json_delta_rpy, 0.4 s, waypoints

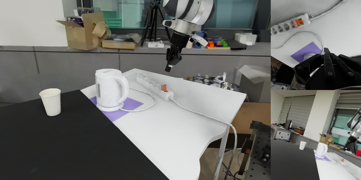R 554 -274 203, 25 14 -96, -70 71 -8, 0. Camera 174 535 486, 52 -75 -40, -82 -57 0

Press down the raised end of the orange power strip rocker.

{"arm": {"position": {"x": 37.3, "y": -102.9, "z": -95.4}, "rotation": {"roll": -6.0, "pitch": -4.7, "yaw": 19.4}}}
